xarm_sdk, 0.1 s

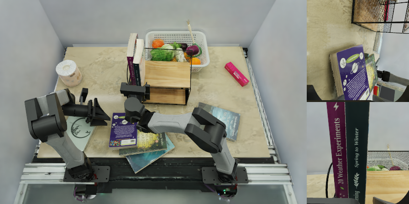R 359 79 199, 100 -9 3, -9 -100 -1, 65. L 224 233 84, 11 -89 -44, 7 -43 90, 54. Camera -154 8 959, 49 0 -87, 1 -100 0
right.set_servo_cartesian([359.4, 78.7, 199.4, -12.3, -88.2, -172.8])
right.set_gripper_position(742)
left.set_servo_cartesian([223.7, 232.9, 83.7, 116.0, 0.8, 7.4])
left.set_gripper_position(616)

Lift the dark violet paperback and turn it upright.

right.set_servo_cartesian([327.8, 78.3, 191.8, 15.2, -88.8, -196.7])
right.set_gripper_position(712)
left.set_servo_cartesian([193.4, 229.3, 72.6, 119.1, 1.4, 8.5])
left.set_gripper_position(614)
